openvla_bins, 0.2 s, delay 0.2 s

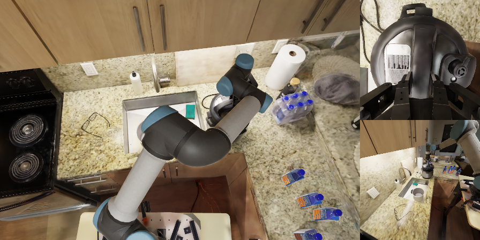R 276 -100 1205, 2 51 86, 29 82 -49, 28. Camera 1501, 0 -45 -89

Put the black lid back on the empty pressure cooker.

128 130 128 129 129 129 0
